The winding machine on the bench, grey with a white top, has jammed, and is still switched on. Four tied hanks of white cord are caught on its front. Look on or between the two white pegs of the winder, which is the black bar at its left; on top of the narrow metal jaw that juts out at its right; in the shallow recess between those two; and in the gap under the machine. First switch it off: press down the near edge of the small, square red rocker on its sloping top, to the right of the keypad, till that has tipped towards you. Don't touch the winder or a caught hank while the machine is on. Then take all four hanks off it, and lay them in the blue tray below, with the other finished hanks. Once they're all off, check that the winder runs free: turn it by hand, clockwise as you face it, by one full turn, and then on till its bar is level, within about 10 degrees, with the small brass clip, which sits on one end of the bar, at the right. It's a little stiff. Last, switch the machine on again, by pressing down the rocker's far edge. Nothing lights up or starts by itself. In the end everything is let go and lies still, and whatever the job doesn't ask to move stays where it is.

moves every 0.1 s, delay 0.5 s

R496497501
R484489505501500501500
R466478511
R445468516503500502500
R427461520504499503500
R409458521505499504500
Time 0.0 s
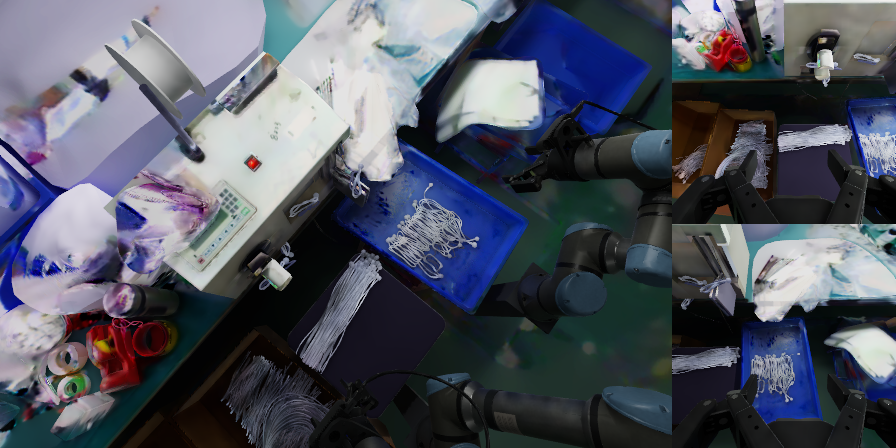C576 R610707332466588532567499574087 L499707207464587532565499576087

R394459521504499504500
R379463517504500504500
R369470513505500505500
R362479507505499506500
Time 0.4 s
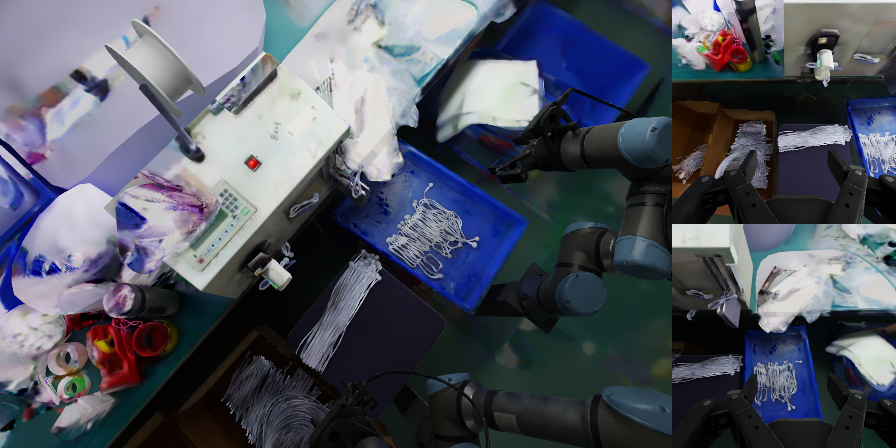C576 R597699336464587534567498574087 L499707207464587532565499576087

R360490500505499506500
R361501492504499506500
R367511485504500506500
R377518480503500506500
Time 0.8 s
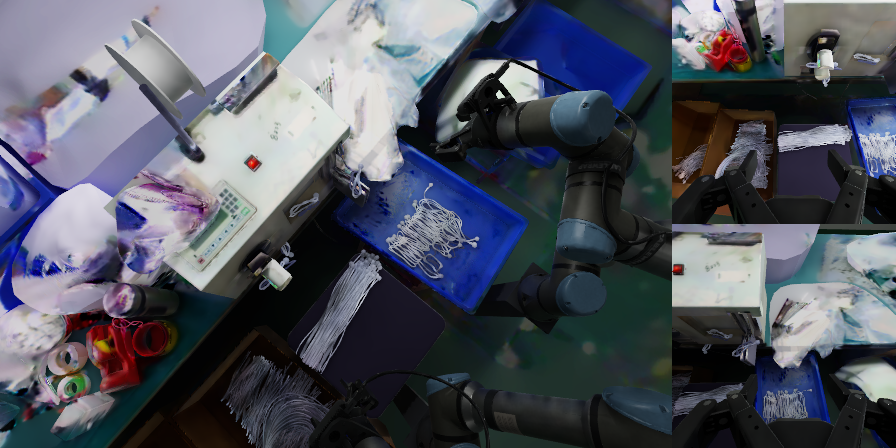C576 R558685344460583539566497575087 L499707207464587532565499576087

R391523477503500505500
R407526476502499505500
R425525478502499504500
R445521482501500503500
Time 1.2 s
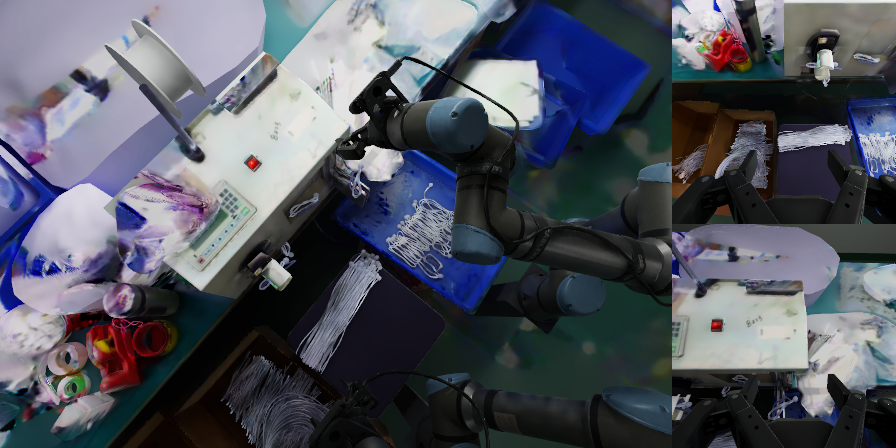C576 R502682344453577543566498575087 L499707207464587532565499576087

R466514488
R486507494
R496502498
hold
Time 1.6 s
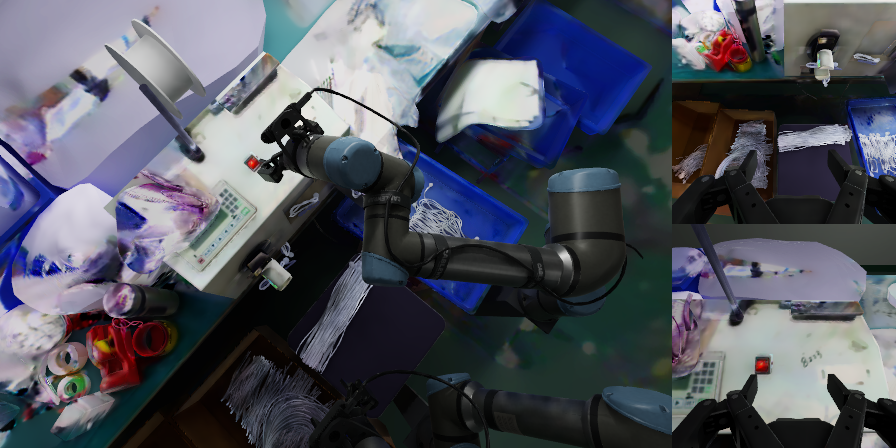C576 R467690336447572545565500576087 L499707207464587532565499576087

hold
hold
hold
R500500500500500501460
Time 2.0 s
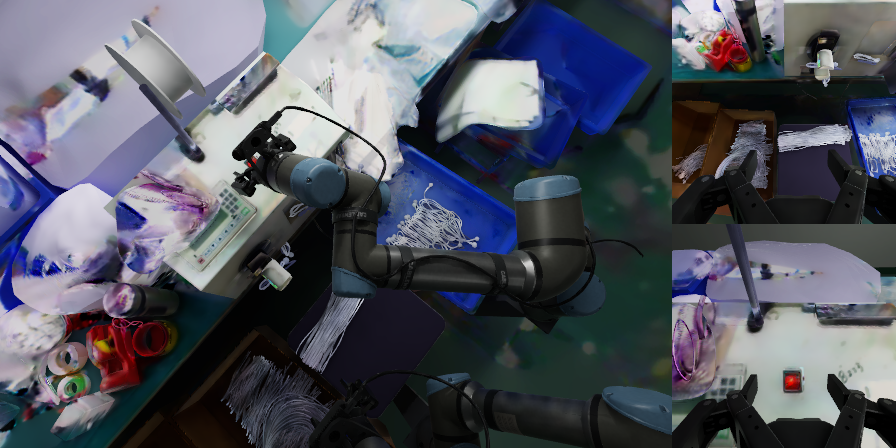C576 R458694333447571546566500576087 L499707207464587532565499576087

R500500500500500501460
R500500500500500501460
R501498500500500500460
R501498500500500500460
R501499500500500500460
R500499500500500500470
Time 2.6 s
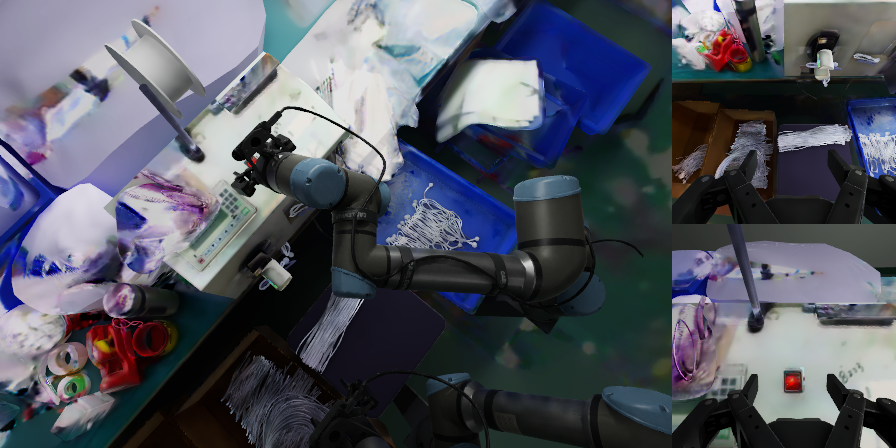C576 R458694333447571546566500576071 L499707207464587532565499576087

R500500500500500500484
R500500500500500500495
hold
hold
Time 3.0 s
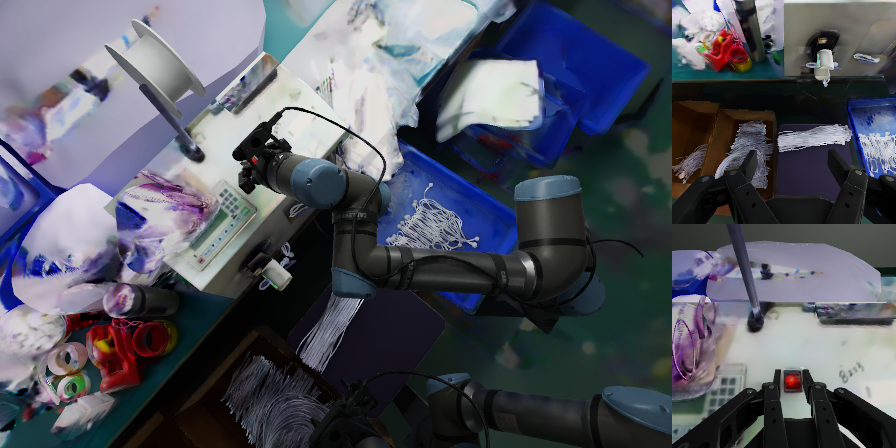C576 R458694333447571546566500576016 L499707207464587532565499576087

hold
hold
hold
hold
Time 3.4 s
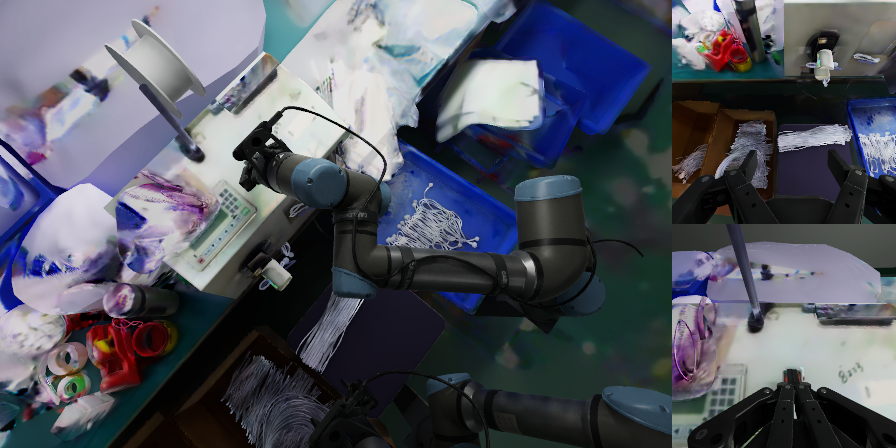C576 R458694333447571546566500576000 L499707207464587532565499576087

hold
R500501500
R501502500
R501503500
R501502501
R501501501501499501500
R501501501
R502501501
R501501501
R501502501
